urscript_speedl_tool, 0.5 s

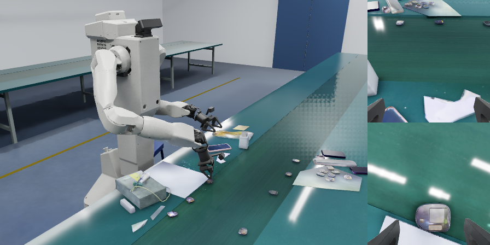R 141 859 1556, 33 94 -7, -21 0 -98, 63. L 209 742 1926, 78 38 -50, -54 0 -84, 89. Camera 904, 0 34 94, 100 0 0

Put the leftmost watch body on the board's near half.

speedl(in_tool([-0.003, 0.002, 0.014, 0.00, 0.00, 0.00]), a=5) # right
rq_move(75) # right
speedl(in_tool([0.000, 0.000, 0.000, 0.00, 0.00, 0.00]), a=5) # left
rq_move(3) # left
